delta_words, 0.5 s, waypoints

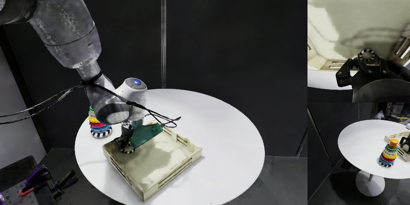R -120 554 595, -17 97 19, -73 0 -68, 59. Camera 568, -1 49 87, 100 2 0

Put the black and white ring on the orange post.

R left 10 up 79 near 18 cw 1 close 17
